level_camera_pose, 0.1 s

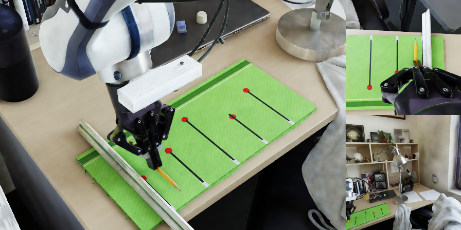R -42 664 539, 23 91 -34, -77 -4 -64, 6. Camera 701, -1 71 70, 100 1 0
R490666385523591466423496436006

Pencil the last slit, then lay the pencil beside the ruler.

R490669388528590467424500435000
